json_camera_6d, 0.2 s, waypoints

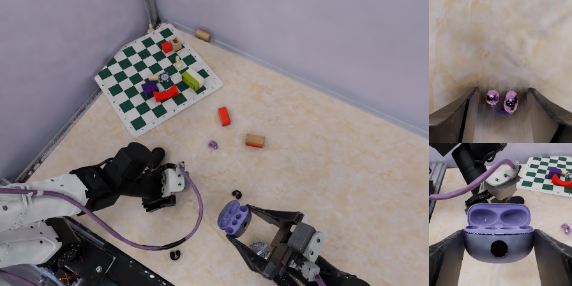R 54 155 527, -81 -57 12, 58 -74 34, 65. L -114 138 741, 69 23 68, 10 91 -40, 45. Camera 753, 1 -40 -92
{"right": {"position": [0.054, 0.155, 0.527], "rotation": [0.102, -0.346, -0.933, 0.576, -0.744, 0.339], "gripper": 0.065}, "left": {"position": [-0.114, 0.138, 0.741], "rotation": [0.714, -0.343, -0.611, 0.096, 0.912, -0.400], "gripper": 0.045}}

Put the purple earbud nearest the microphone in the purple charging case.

{"right": {"position": [0.054, 0.155, 0.527], "rotation": [0.102, -0.346, -0.933, 0.576, -0.744, 0.339], "gripper": 0.023}, "left": {"position": [-0.114, 0.138, 0.740], "rotation": [0.714, -0.343, -0.611, 0.096, 0.912, -0.400], "gripper": 0.001}}
